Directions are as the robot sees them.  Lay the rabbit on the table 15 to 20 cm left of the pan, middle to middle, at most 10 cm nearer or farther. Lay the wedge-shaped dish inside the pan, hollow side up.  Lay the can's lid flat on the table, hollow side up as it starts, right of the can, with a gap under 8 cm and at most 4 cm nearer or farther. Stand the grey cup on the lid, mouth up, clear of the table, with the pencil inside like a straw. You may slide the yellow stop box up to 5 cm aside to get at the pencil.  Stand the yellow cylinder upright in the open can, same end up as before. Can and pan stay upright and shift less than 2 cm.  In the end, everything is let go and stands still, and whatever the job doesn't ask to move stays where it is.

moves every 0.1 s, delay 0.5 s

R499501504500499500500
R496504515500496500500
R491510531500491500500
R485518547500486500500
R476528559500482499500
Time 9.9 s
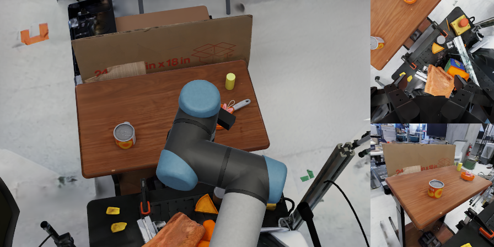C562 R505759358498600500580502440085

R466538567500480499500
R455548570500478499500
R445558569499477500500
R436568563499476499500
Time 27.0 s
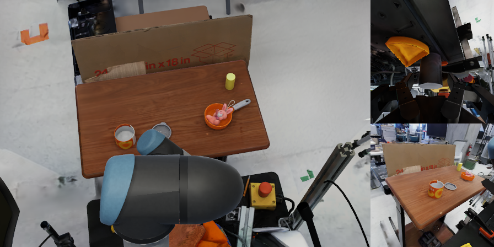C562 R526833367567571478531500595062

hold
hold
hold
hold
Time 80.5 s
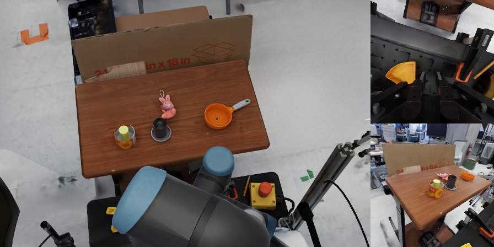C562 R520838362500600500590500543019

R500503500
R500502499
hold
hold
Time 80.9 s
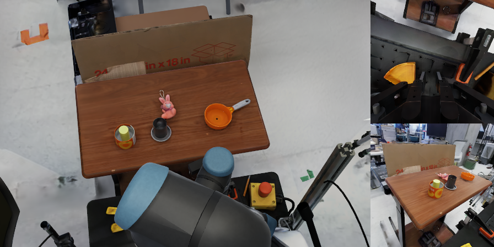C562 R520839362500600500590500543019

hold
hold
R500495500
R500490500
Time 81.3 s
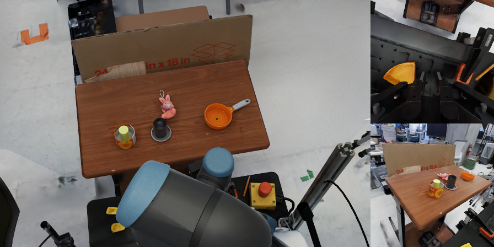C562 R520840362500600500590501543019

R499484500
R498482500
R496485498
R493490497501501499500
R491496495
R490499494
R490500494
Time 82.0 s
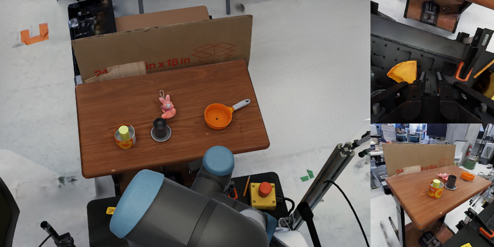C562 R519835362500600499590501543019

R491500495
R493500497
R495503497
R496504498
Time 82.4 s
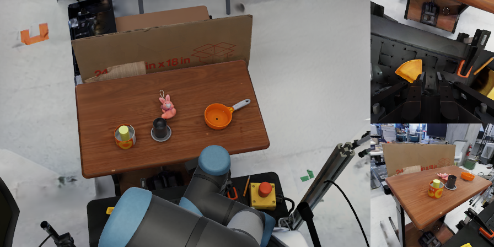C562 R517833360500600500591500542019

R496506498500501500500
R497504498
R498505498
R499504499
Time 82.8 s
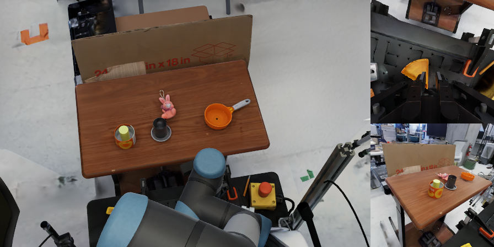C562 R514833359500600500591500542019

R499505500
R499504500
R499505499
R500504499
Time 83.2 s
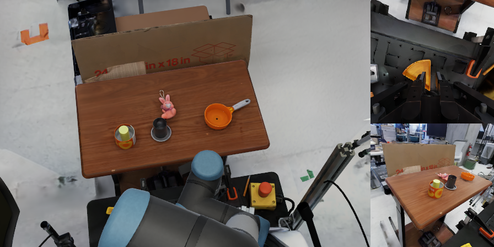C562 R513835358500600500591500541019

R500504499
R500503500
R499503500
R499503500
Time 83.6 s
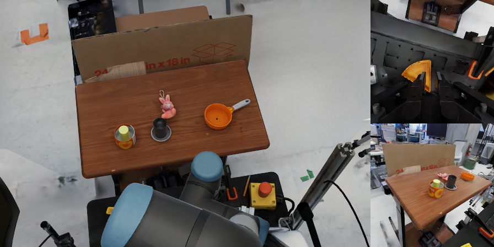C562 R513837359500600500591499541019

R499503500
R500503499
R500503499
R500503499
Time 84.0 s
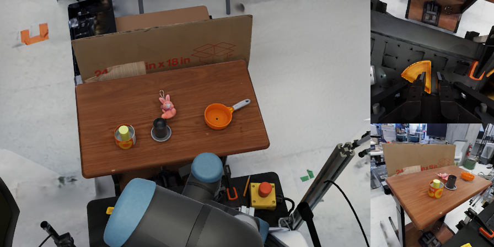C562 R513838358500600500591500541019

R499503500
R499503500
R499503500
hold
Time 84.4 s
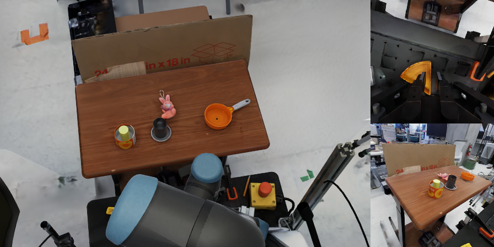C562 R513839358500600500591499541019

hold
hold
hold
R500500499500500500481
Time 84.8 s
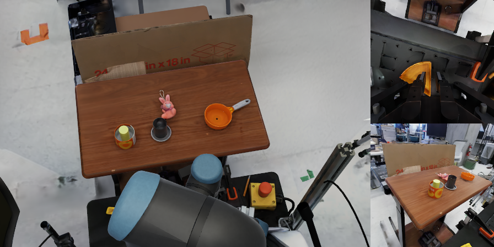C562 R513840359500600500591500541019

R500500499500500500481
R500500500500500500482
hold
hold
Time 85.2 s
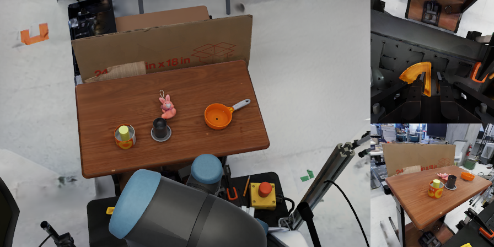C562 R513840359500600500591500541019

hold
hold
hold
hold
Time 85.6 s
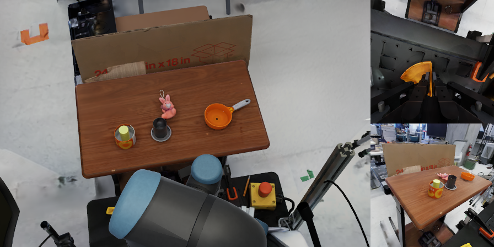C562 R513840358500600500591500541004

hold
R500494500
R500489500
R501483502
R501482504
R503480514
R504479521
R505482524
R504485520
R502492512
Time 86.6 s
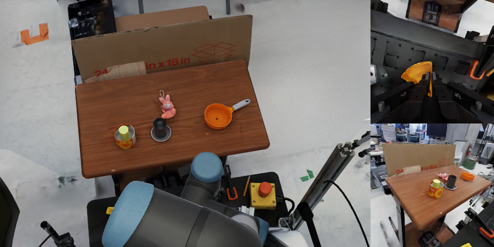C562 R513835359500600500591500541003

R501495505
hold
hold
hold
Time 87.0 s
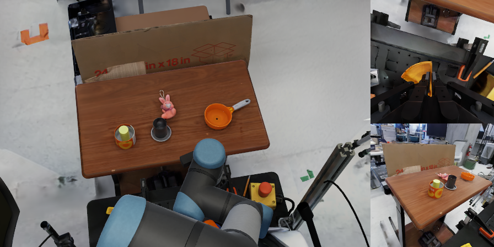C562 R515829366500600500591500541003

hold
R501499506
R505496520500502501497
R509494540499503502497
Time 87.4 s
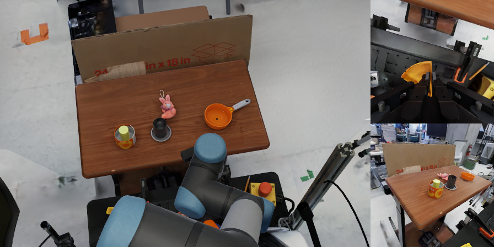C562 R515828367500600500591500541003

R513491559499505502497
R516492574499506502497
R517493583499507503497
R516496587499508503497
R514499587499508503497
R513502583499508503497
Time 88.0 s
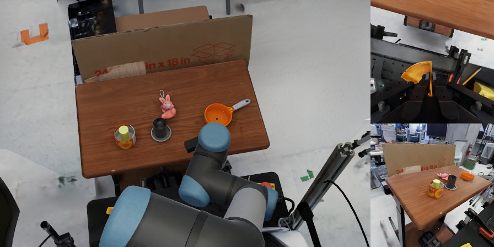C562 R518826379499600499592501538003

R511504575499507503497
R508506562499506503497
R504506547499504502497
R502505528499503502497
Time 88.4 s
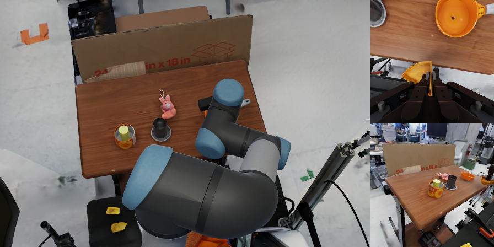C562 R526824410496600499596504529003

R500503512
R499502503
hold
hold
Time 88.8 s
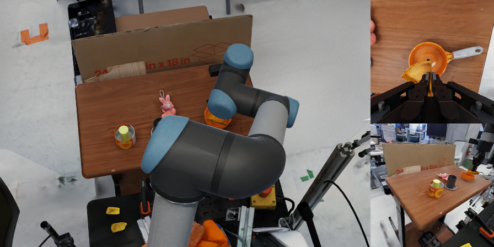C562 R531825434492600499597508521003

hold
hold
hold
hold
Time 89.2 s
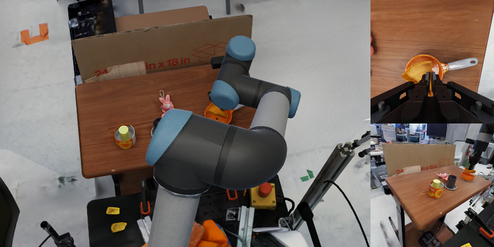C562 R531826437491600498598509520003

hold
R500504500
R500507499
R500509499
R500508499
R500507500
R500507499
R500506499
R499506499
R500505499
R500505499
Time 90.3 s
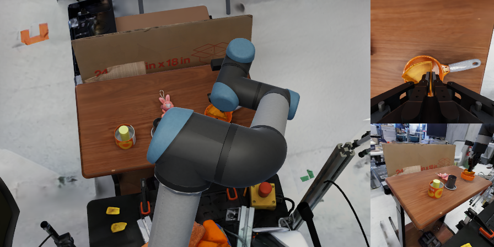C562 R531829437491600498598509520003

R500505499
R500505499
R500504499
R500504499
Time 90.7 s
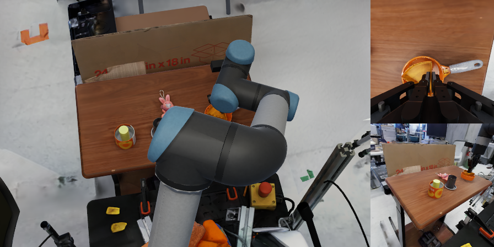C562 R531831437491600498598509520003

R500504499
R500504499
R500504499
R500503499
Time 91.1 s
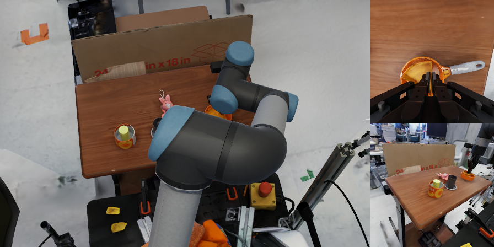C562 R531832437491600498598509520003

R500504498
R500504498
R500504499
R500503499
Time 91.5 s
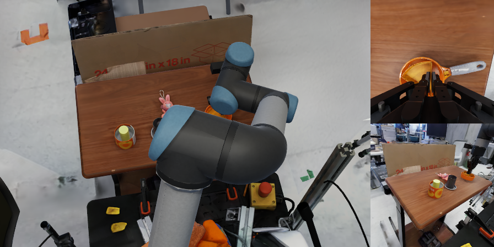C562 R531833437491600498598509520003

R500503499
hold
hold
hold
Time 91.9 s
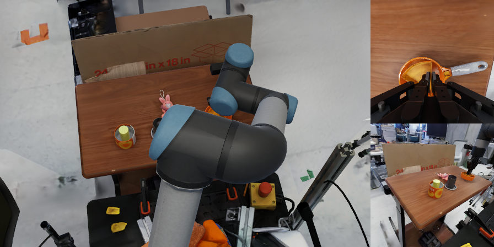C562 R530834437491600498598509520003

hold
R500500500500500500514
R500500500500500500507
R500500500500500500507
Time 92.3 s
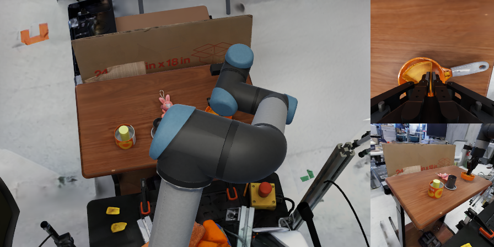C562 R530834437491600498598509520003

R500500500500500500495
hold
hold
hold
hold
